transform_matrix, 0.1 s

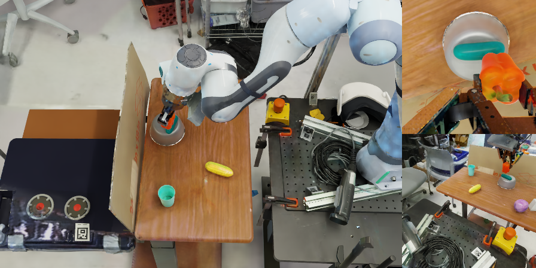R 679 -48 129, 25 -11 -96, 33 94 -2, 41. Camera 517 695 1250, 4 -52 -85, -100 -8 0
matrix: -0.908 0.335 0.253 0.679 0.316 0.942 -0.112 -0.048 -0.276 -0.022 -0.961 0.129; gripper: 0.041

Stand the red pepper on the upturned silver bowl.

matrix: -0.927 0.291 0.238 0.694 0.281 0.957 -0.076 -0.061 -0.249 -0.004 -0.968 0.134; gripper: 0.000
